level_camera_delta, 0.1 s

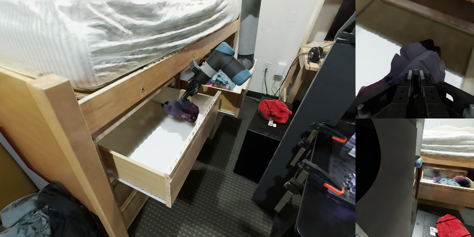R 48 431 773, -59 81 -1, -2 -1 100, 10. Camera -18, 1 60 80, 100 -2 0

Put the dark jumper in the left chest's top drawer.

R491523488500500500491
